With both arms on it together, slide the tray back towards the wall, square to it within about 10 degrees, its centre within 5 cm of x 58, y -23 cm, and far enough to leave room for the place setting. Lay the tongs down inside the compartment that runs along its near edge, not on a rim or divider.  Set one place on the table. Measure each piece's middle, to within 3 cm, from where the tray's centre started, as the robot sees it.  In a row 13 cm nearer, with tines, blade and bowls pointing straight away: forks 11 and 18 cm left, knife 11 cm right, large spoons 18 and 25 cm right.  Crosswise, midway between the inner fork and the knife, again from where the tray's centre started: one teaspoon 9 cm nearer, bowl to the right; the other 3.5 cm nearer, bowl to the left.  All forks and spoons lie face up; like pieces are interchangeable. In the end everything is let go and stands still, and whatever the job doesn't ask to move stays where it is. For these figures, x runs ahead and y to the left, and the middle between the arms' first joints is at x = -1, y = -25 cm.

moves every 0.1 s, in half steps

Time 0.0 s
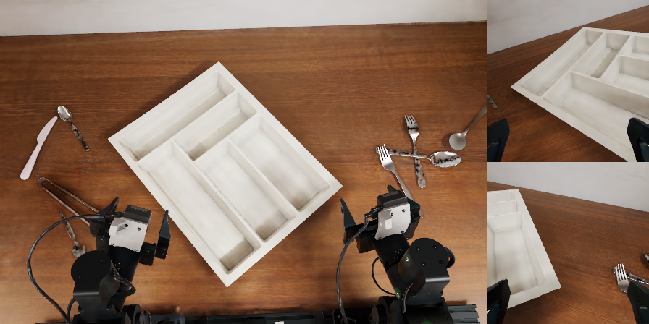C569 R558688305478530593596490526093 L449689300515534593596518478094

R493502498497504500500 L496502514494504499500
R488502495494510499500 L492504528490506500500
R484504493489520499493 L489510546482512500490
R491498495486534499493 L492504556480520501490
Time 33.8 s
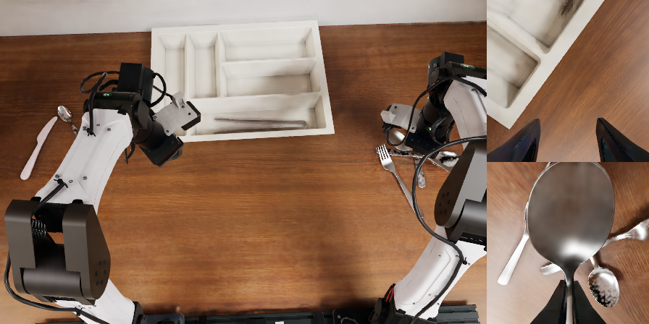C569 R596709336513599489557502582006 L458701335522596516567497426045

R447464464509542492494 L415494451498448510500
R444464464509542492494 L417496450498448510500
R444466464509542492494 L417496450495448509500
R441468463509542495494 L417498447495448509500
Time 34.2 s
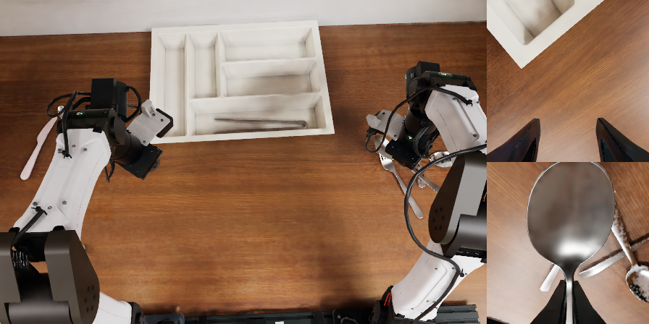C569 R586708330513598485570501571006 L446700327514597519584498446045

R441470463509542495494 L417498444494448508496
R440472462510542497494 L419500440491450508500
R437472461510542497494 L419500440491450508500
R436472460510542500494 L422500440491450508500
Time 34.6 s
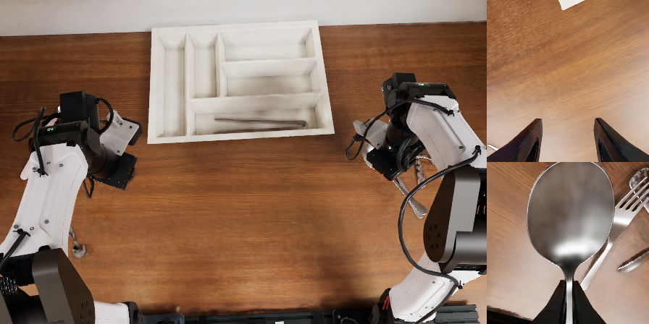C569 R577707322513598483581500558006 L434700319508598517595498469042

R434474461510542500495 L422500437489452506500
R434476461508544501495 L422502437489452506500
R434478461508544501495 L423502439491452505500
R434480461510544502495 L425502438491452505500
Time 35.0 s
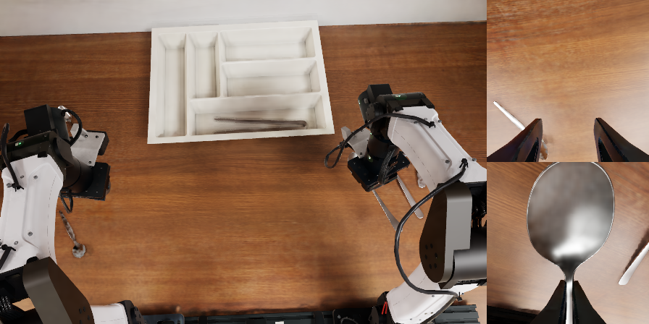C569 R566707315510598480590500543006 L422700311503599513600498495042

R434486461510544502495 L426502436490452503500
R434492461510544502495 L426502436490452503500
R439506465510544502495 L426504436488454502500
R443516469510544502494 L429504437488454502500
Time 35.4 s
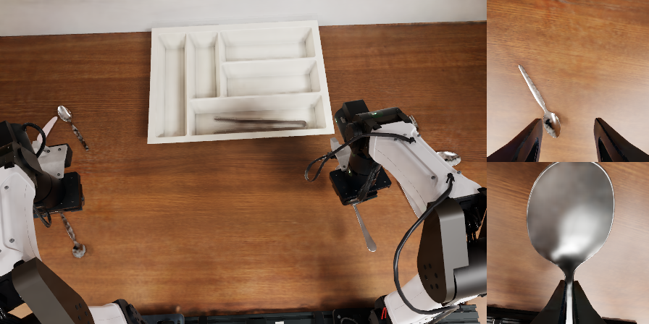C569 R556709308507598479596499527006 L410700302501600509598498520042

R457528479508542504495 L436516444488456502500
R469532487507540502495 L447528455491460502500
R482526494507534502495 L462534464490468500500
R489522496504522502495 L477540472489474499500
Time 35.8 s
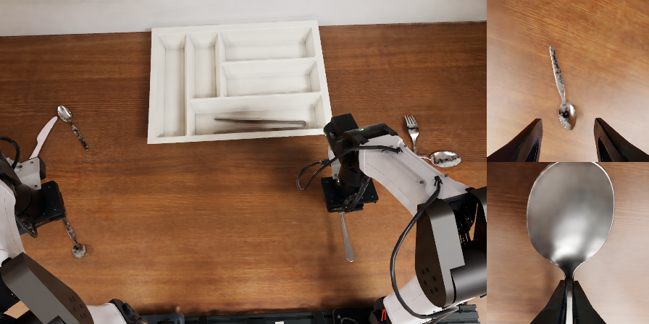C569 R552715305502598480600500510006 L403702297499600506592498539042

R493522498503514500495 L489544478490478498500
R494514499503508500495 L495534481492484499500
R494514499 L496532480492484499500
R496512501 L496532483493484501500
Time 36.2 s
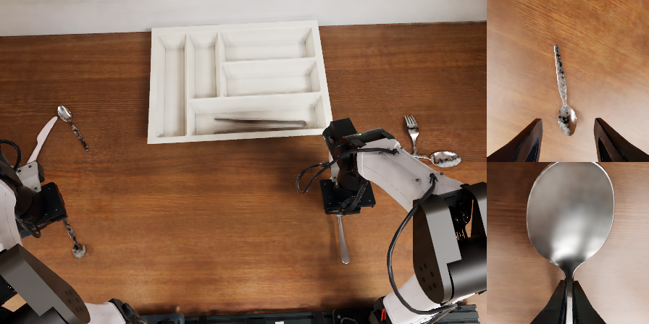C569 R552719305502598481600500506006 L402705296500600505589498546042

R496514501 L497536481492484499500
R497514500 L499534480490486498500
R496514501 L497532481492486499500
R496512501 L497532481492486499500
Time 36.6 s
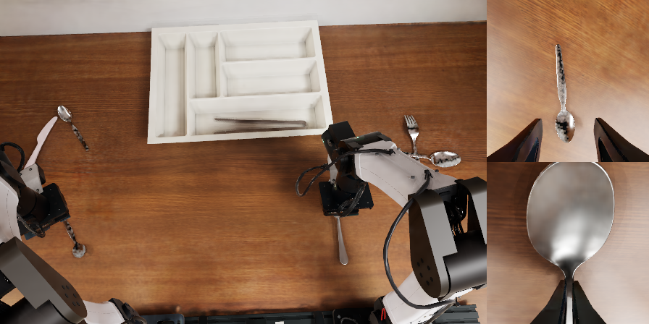C569 R552722305501598481600500506006 L402708296501600503586498551042

R497510503 L497530481492488499500
R497504503 L497524481493492501500
L497518481493494501500
R497500503 L497516481493496501500
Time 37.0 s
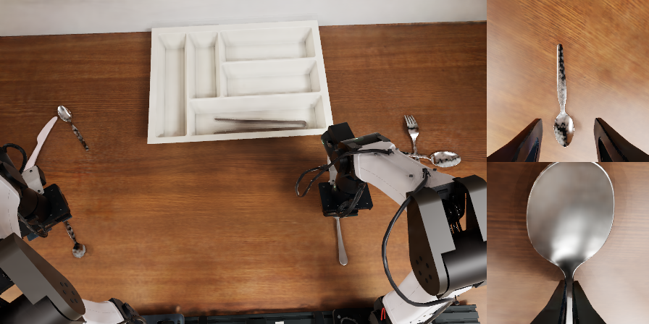C569 R552723305501598481600500506006 L402710296501600503584498553042

R497500503 L499514483493496501500
L499514483493496501500
L498512486
L497508490
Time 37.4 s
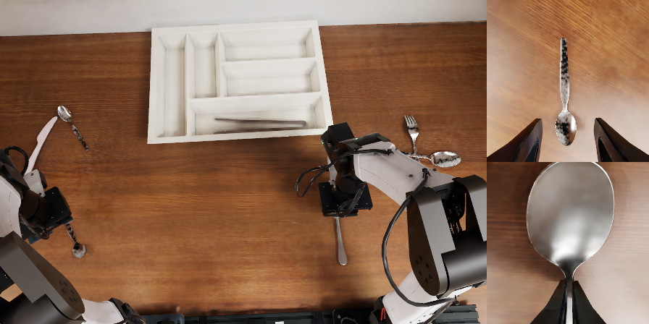C569 R552723305501598481600499505006 L402711294501600500584499555042

L498504494
hold
hold
hold
hold
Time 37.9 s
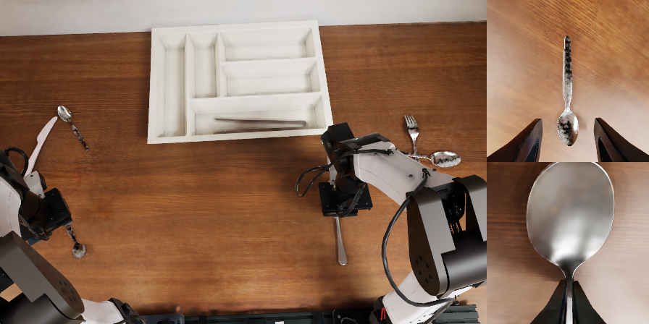C569 R552723305501598481600499505006 L402712294500600499583500555042

R498500501501500502526
R498500501501500502526
R497498500500500500517
hold
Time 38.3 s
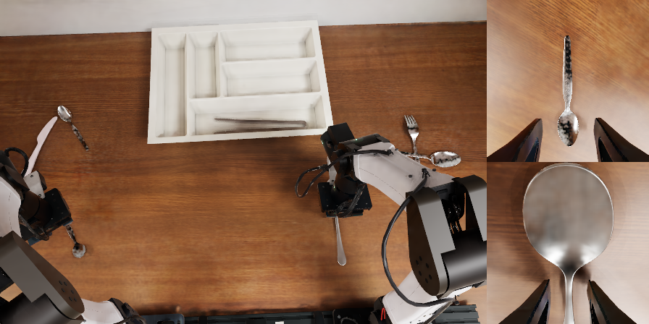C569 R552723305501598482600500505030 L402712294500600499583500555042

hold
hold
R501468502
R500438503
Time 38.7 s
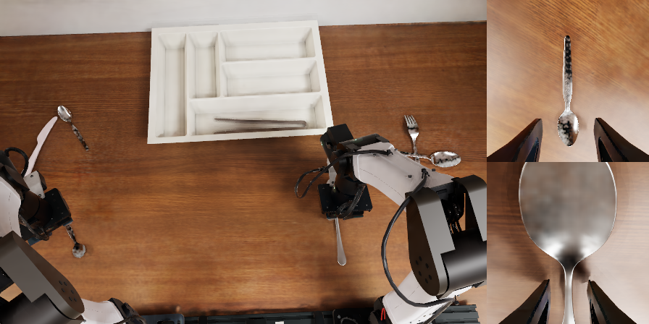C569 R552722303502597477600499505030 L402712294500600499583500555042

R497410513506500501500
R515408543517494504500
R536420553519488505500
R540446545517488504500
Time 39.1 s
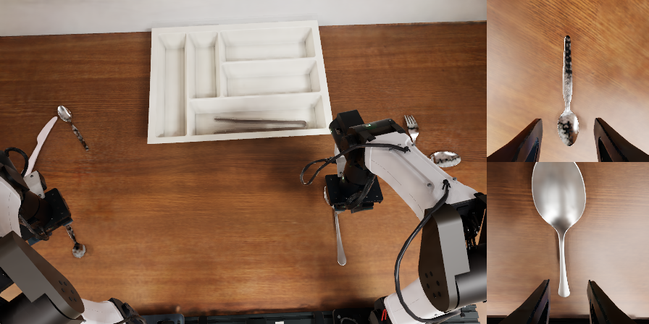C569 R554711305501598479600500506030 L402712294500600499583500555042

R554460543517480502500
R564466546518474500500
R580472553520468499506
R584478555520466499506
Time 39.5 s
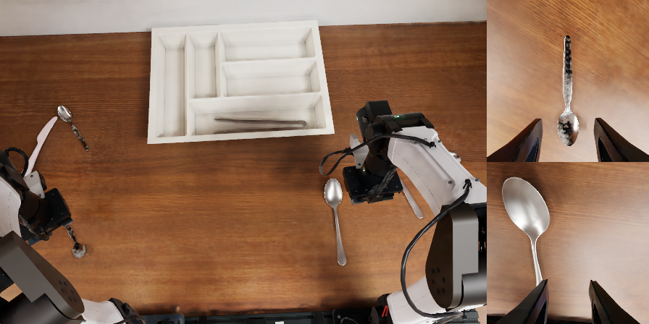C569 R564709310499599483599503513034 L402712294500600499583500555042

R587484555520462499500
R587490555520462499500
R583494550517462499500 L502524499
R573498544512464498500 L502542496502498499500
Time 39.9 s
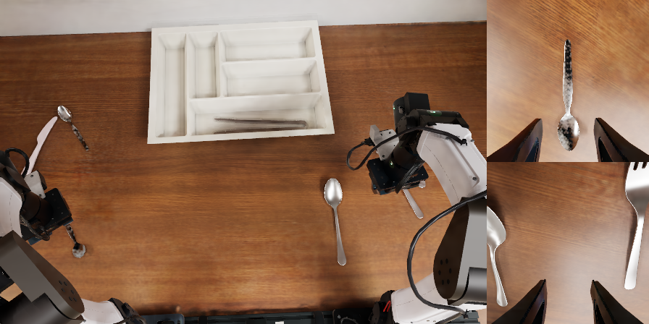C569 R576709316499600492597504526036 L401714294499600501583500555042

R562498537510468497500 L505550491
R551496533510474497500 L507542489
R546494530509478498500 L506534495499498498500
R533494524506484498500 L505520496
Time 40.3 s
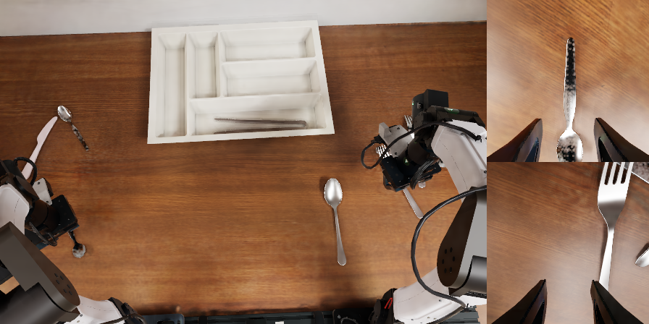C569 R582710319498600494593504536036 L402721293500600501583500556042

R530494524506486498500 L505518496
R529492523507488496500 L503518497
R530492524507490496500 L503520497
R530492524507490496500 L505520496
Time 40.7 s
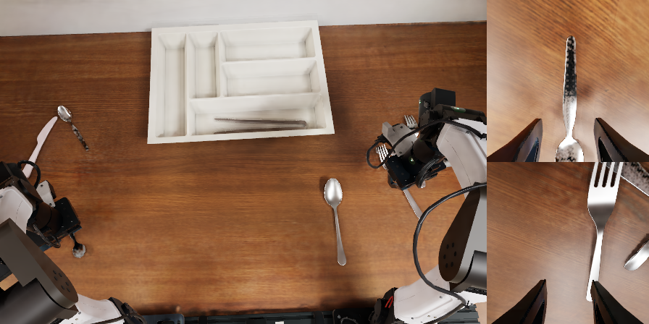C569 R585710321498600495592503540036 L402723293499600501583500556042

R530494524507490496500 L503518497
R530494524506492498500 L503518497
R526492522506492498500 L503516497
R521492519506494498500 L503510497
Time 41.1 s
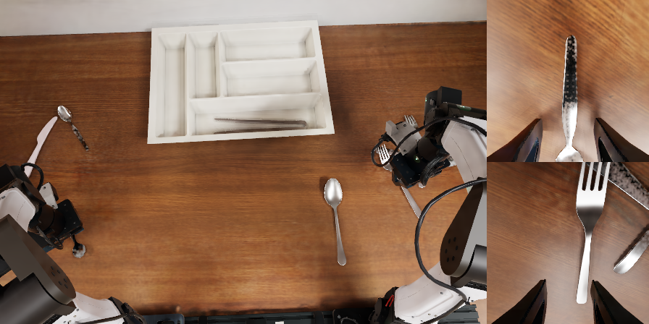C569 R587711322498600496591503542036 L402726292500600501583500556042

R516490516506496498500 L503506497
R516490516506496498500 L502504499
R514490514506498498500 L502504499
R513490515506498498500 L502504499
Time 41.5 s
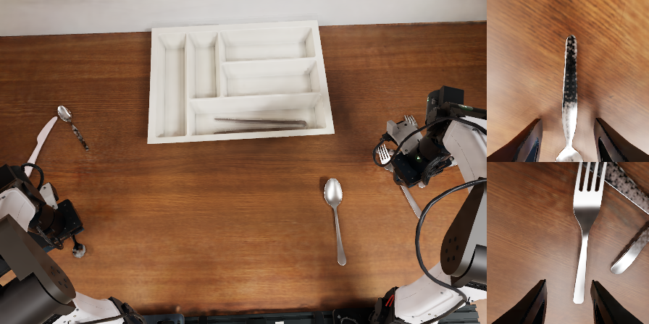C569 R588710323499600497590502543036 L402726292500600501583500556042

R510492512 L502504499
R506496508 L502504499
R505498503 L502504499
L502504499
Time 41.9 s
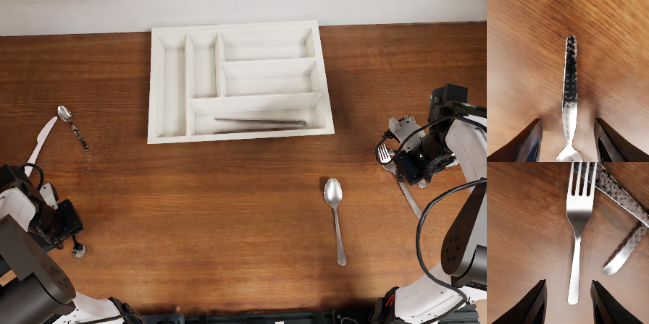C569 R589709324499600499590501544036 L402726292500600501583500556042

L502504499
L502504499
L502504499
L502504499499500498460
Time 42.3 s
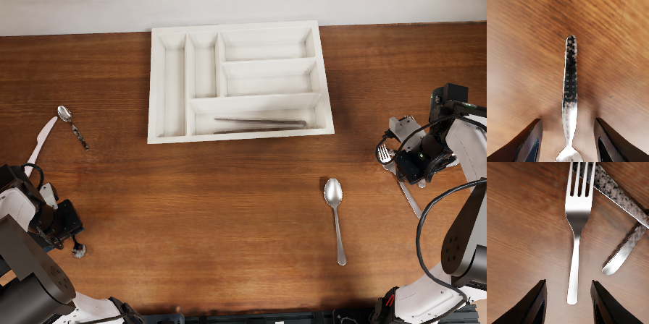C569 R589709324499600499590501544036 L402726292500600501583500556030

L502504499499498498460
L503504497499500498484
L503504497499500498491
L503504497499500498491
L503504497499500498491
L503474497
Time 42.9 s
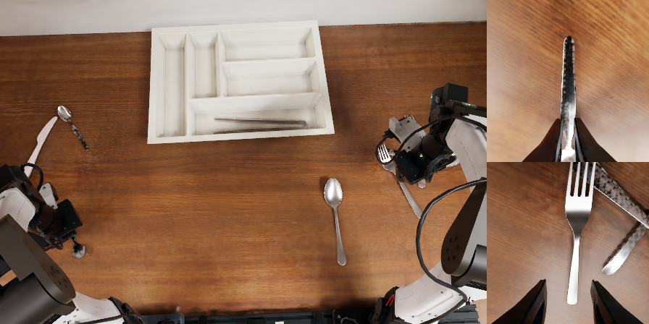C569 R589709324499600499590501544036 L402726292500600500583500556011

L503444497
L498416504
L503404532509506508491
L517404548515514511491
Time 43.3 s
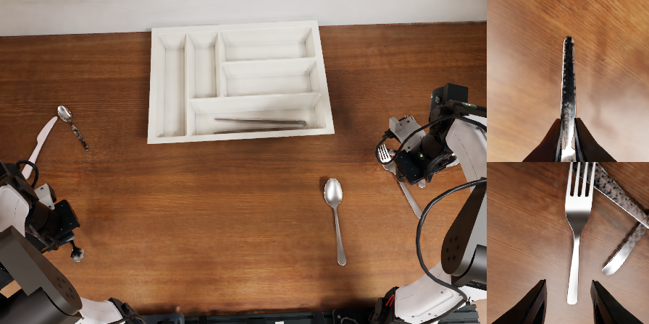C569 R589709324499600499590501544036 L406717289504600495583500556011

L523426543513516510491
L532430541512528508491
L537428542511538507491
L550426547511548507491
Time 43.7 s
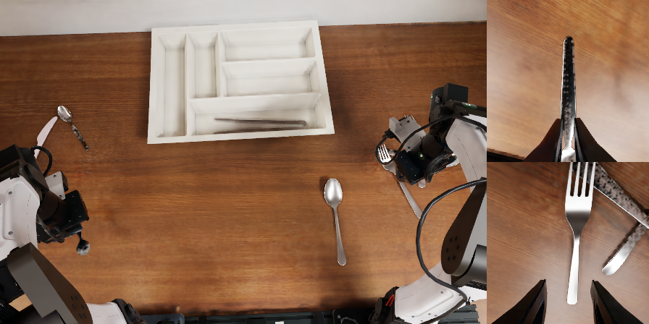C569 R589709324499600499590501544036 L413709293503600495590499543011

L554428549512554505491
L561440548512556505491
L566450549512558505491
L571460548511558504491
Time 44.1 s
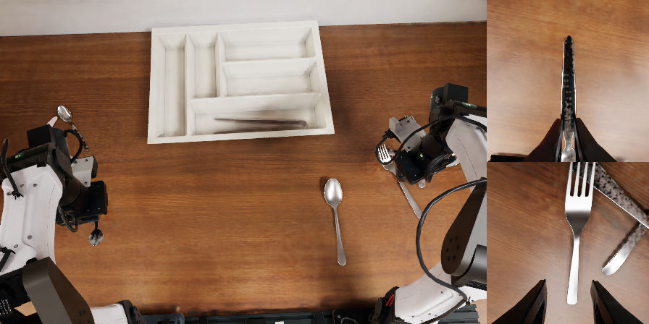C569 R589709324499600499590501544036 L424704298502600496599499516011

L574464545513556503491
L573468544513556503491
L575470544511556501491
L575472547510556502491
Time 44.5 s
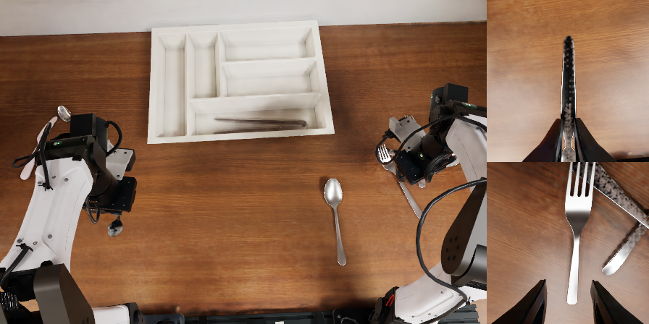C569 R589709324499600499590501544036 L436703303501600497599498487011

L577476545508556501491
L579482541506556501491
L579482541506556501491
L580480543507558502491
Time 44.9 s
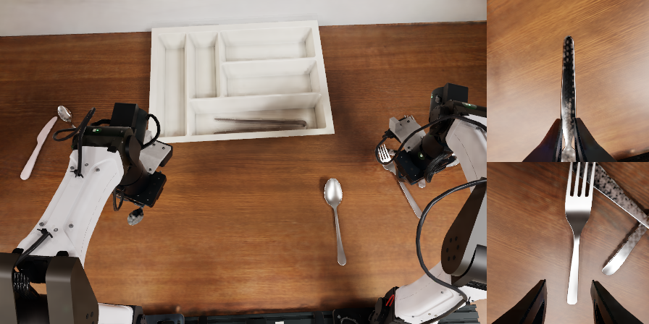C569 R589709324499600499590501544036 L449702308501600497592498460011

L581480544507558502491
L580482543506558501491
L581482542506558501491
L582482539506558501491
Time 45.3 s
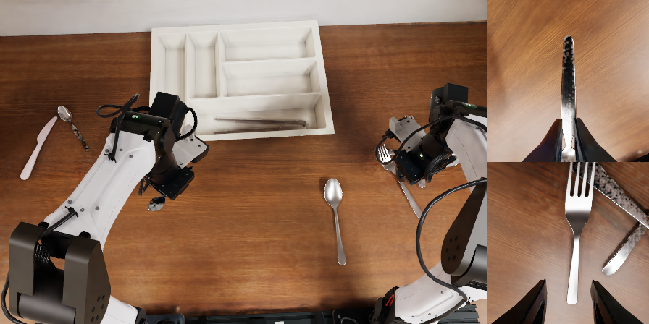C569 R589709324499600499590501544036 L462702314501600497576498436011

L584482539506558501491
L583486540506558501491
L584490539507560499491
L582500536506560501491
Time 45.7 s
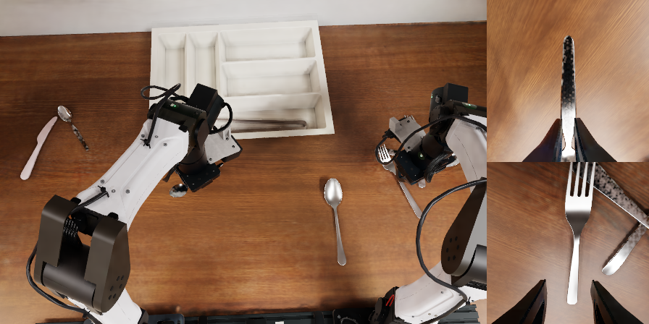C569 R589709324499600499590501544036 L475703319500600497555498417011

L581508534504560499491
L567526530504560499491
L556542526506562498491
R501524502500502500500 L538550521506560498491
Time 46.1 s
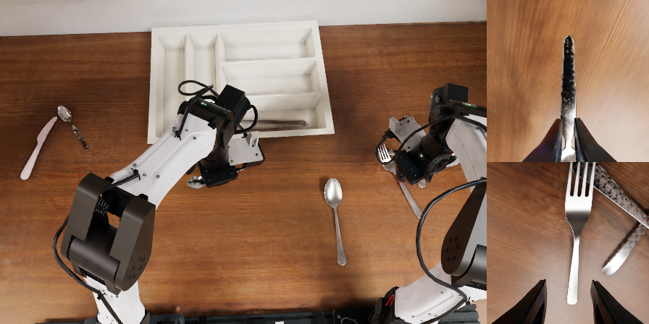C569 R589710324499600499590501544036 L484710324501600498531498405011

R503544503500504500500 L523552509503556500491
R502554499497506500500 L512548495500548503491
R496554483491506502500 L507542489498536504491
R496546480493506504500 L508534491500526503491
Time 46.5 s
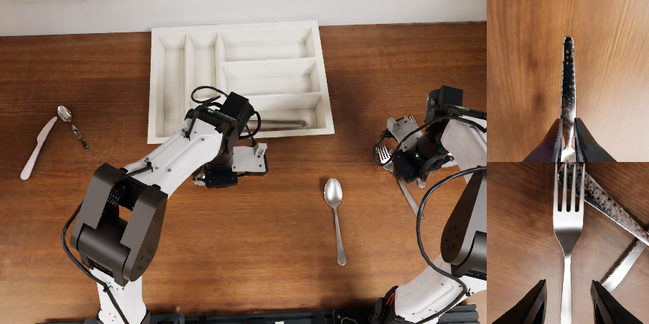C569 R590716327500600501590500543036 L486718325501600500512499401011

R496532483494506502500 L508522494500518503491
R496530483494504502500 L508520494498514501491
R496530483496504501500 L508520494498510501491
R495532481494504502500 L508522494498508501491
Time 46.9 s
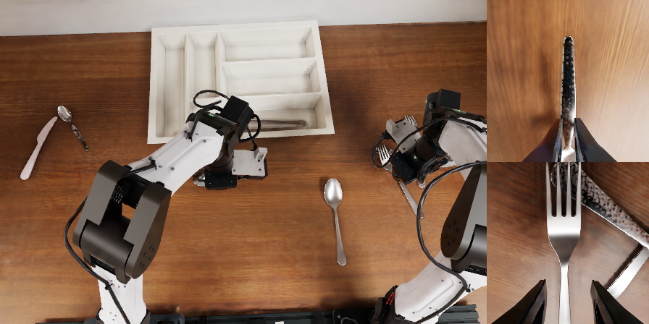C569 R590719327500600502591499542036 L486721325501600500509500400011

R495526478494502502500 L506516492500508503491
R495524481494502502500 L508516494500508503491
R496526483494502502500 L506516495500506503491
R496530483494502502500 L508520494498506501491
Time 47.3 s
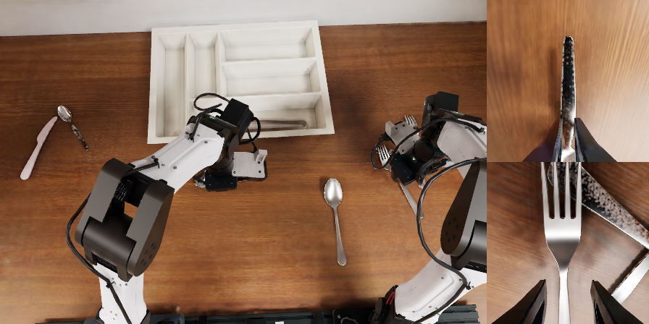C569 R591721327500600501591500541036 L486723325501600500508500400011

R495528481494502502500 L506520492498506501491
R493522479494502502500 L508512494498506501491
R495516481 L506506495498506501491
R495514481 L507504496500506503491
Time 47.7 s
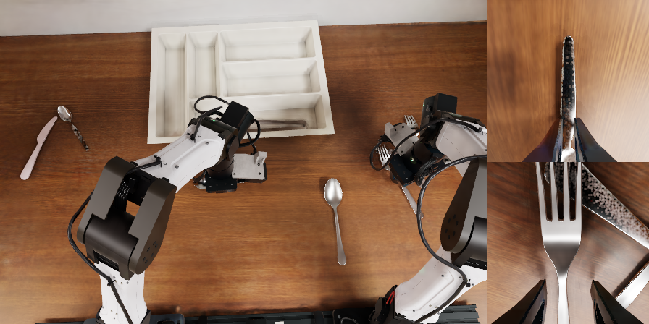C569 R591722327500600501591500541036 L486725325501600499508499400011

R495514481 L507504496500506503491
R493514482 L507502496500506503491
R494510487 L507502496498506501491
R496506493 L507500496
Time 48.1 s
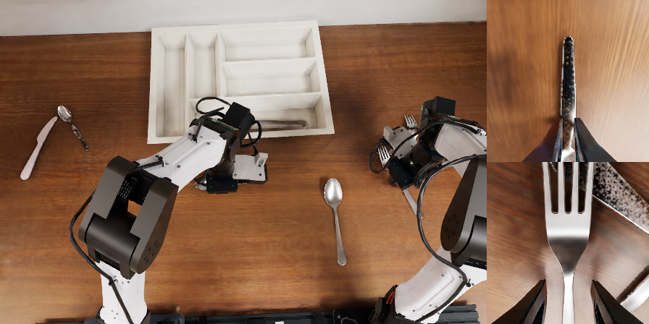C569 R590724325499600499591501541036 L486725324500600499507499400011

R497504497 L504498499
L504496502
L504496505
L504496505
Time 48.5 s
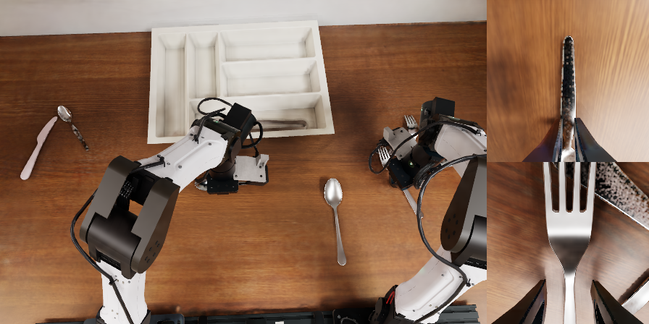C569 R590724325499600499591501541036 L487726324500600499506499400011

L504496505
L502496506
L502496506
L502496506
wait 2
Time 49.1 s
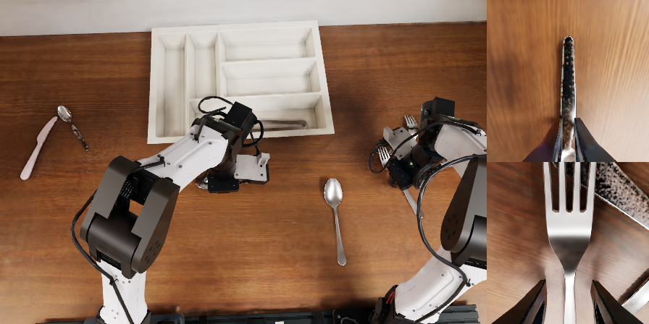C569 R590724325499600499591501541036 L487725325500600499506499400011

hold
hold
R499500498500500500463 L500500500500500500525
R499500498500500500463 L500500500500500500525
R499500498499500498487 L500500500500500500518
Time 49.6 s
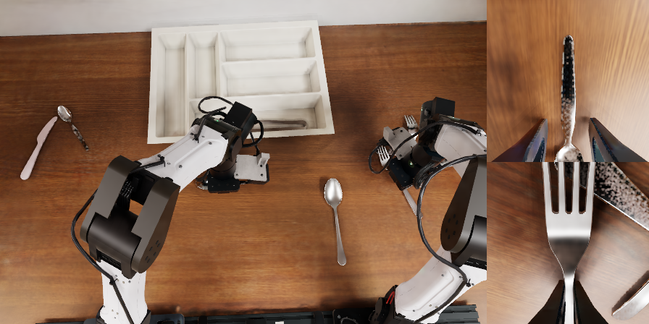C569 R590724325498600499592502540008 L487725325500600499506499400034

R500500497499500498493
R500500500499500498493
R499500498499498498493
R499456498 L500454500
R499412498 L500410500
